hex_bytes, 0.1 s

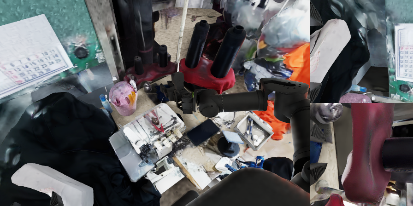R 60 652 559, -37 43 82, 91 -1 42, 37. L -339 508 23, -26 29 92, 96 1 27, 94. Camera 699, 0 83 55, 100 0 0

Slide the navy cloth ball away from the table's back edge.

7F58057E58008008009D4800800800800800800000
